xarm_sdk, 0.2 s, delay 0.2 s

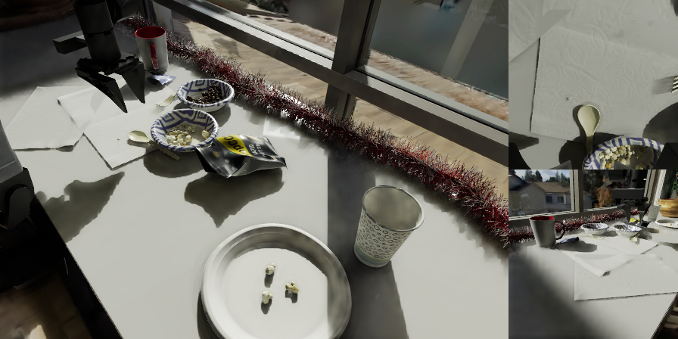R 294 81 96, 2 -7 -100, 97 23 0, 45. Camera 58 -543 476, 51 53 -67, 74 -67 3
arm.set_servo_cartesian([294.0, 80.8, 95.6, -179.9, 4.2, 103.5])
arm.set_gripper_position(521)

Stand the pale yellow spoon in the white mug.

arm.set_servo_cartesian([288.1, 82.4, 81.6, -178.9, 5.8, 103.3])
arm.set_gripper_position(525)
